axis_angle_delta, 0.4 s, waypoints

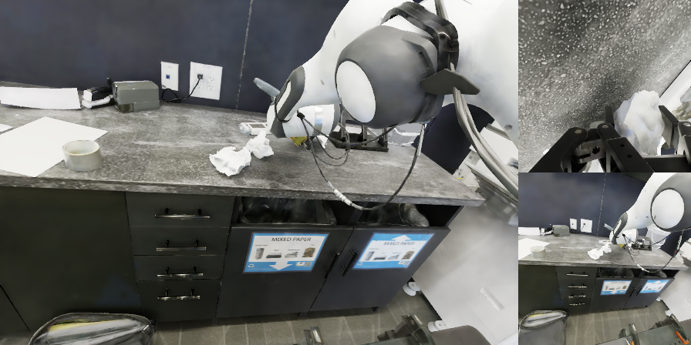R 850 -20 69, 59 -25 -77, 73 58 37, 46. Camera 34 353 432, 80 -25 -54, -18 -97 18

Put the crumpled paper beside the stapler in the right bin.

position: -0.1 -0.2 0.3; rotation: -0.13 0.25 -0.96 0.8; gripper: 0.5
